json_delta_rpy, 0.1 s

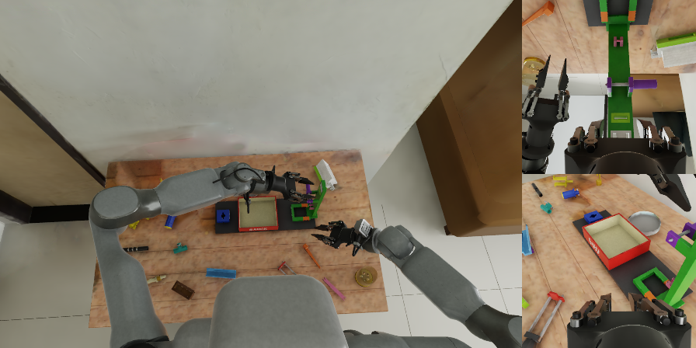R 380 -226 123, 33 62 -72, 88 -48 -1, 28. L 492 -212 235, 2 -87 -50, 100 3 0, 50. Camera 48 -18 1272, 44 -2 -90, -4 -100 0

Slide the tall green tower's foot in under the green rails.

{"right": {"position": {"x": 3.5, "y": -2.3, "z": -3.8}, "rotation": {"roll": -0.2, "pitch": 0.0, "yaw": 0.8}, "grip": 0.30}, "left": {"position": {"x": -2.0, "y": 2.7, "z": 1.4}, "grip": 0.57}}
